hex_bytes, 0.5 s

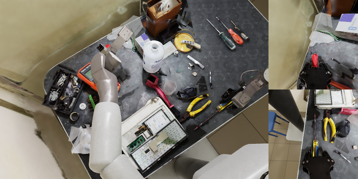R 406 962 190, -40 87 -31, -62 -1 78, 36. L -143 911 440, -12 79 60, 74 47 -48, 26. Camera 985, -1 97 26, 100 1 0

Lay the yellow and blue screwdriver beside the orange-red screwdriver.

7FE80283C8008008007AB8578C57967BD81280FB3C
